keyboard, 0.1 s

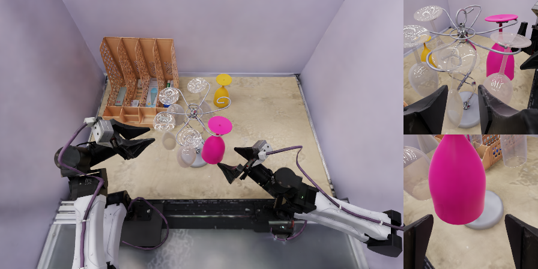R 100 639 266, -71 2 70, 69 18 70, 88. L -163 523 291, 87 -10 49, 49 0 -87, 35. Camera 856, 0 87 48, 100 0 0

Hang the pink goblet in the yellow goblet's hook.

R> a5 f2 w3
